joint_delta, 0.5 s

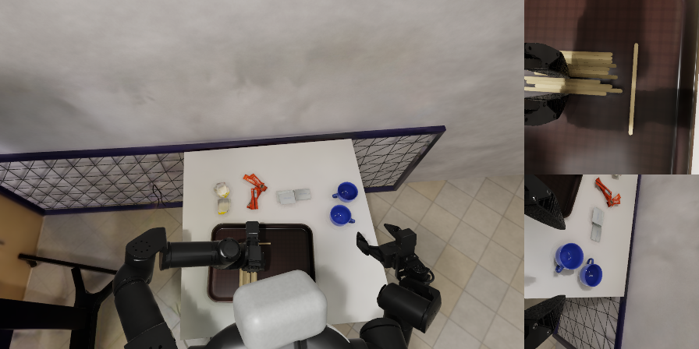R joints 18 -7 -29 -152 19 71 60, 377 -351 245, 79 19 -59, 24 -97 1, 92. L joints -69 33 -109 -106 146 6 67, 294 57 22, -1 1 -100, -3 -100 -1, 22. Camera 73 20 1316, 44 -1 -90, -4 -100 -1

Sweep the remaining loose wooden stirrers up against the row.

L500501500499497500495493
